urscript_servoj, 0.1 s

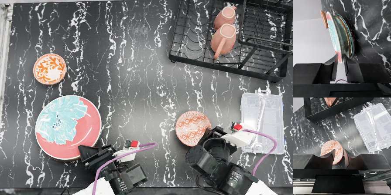R joints 53 67 36 -29 53 71, 244 -171 112, 82 -25 -52, -42 -88 -24, 35. L joints -63 87 34 -43 -64 -5, 201 233 74, 78 43 -45, -39 -23 -89, 20. Camera 123 39 1025, 25 0 -97, -1 -100 0
servoj([0.9234, 1.1709, 0.6359, -0.5140, 0.9269, 1.2333]) # right
rq_move(157) # right
servoj([-1.1048, 1.5110, 0.5962, -0.7447, -1.1193, -0.0958]) # left
rq_move(198) # left

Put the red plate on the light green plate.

rq_move(159) # right
servoj([-1.2987, 1.6148, 0.7094, -1.0713, -1.0156, -0.4774]) # left
rq_move(199) # left
